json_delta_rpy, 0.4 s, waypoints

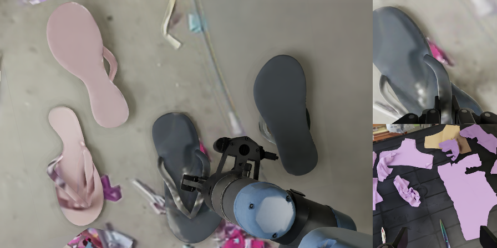R 374 -362 432, 51 1 -86, 1 -100 -1, 88. L 225 629 -653, -11 14 -98, -24 -96 -11, 16. Camera 468 786 368, -12 -12 -99, 3 -99 11

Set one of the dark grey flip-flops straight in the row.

{"left": {"position": {"x": 54.6, "y": 0.1, "z": 45.8}, "rotation": {"roll": -2.2, "pitch": -1.3, "yaw": -16.3}, "grip": 0.00}}
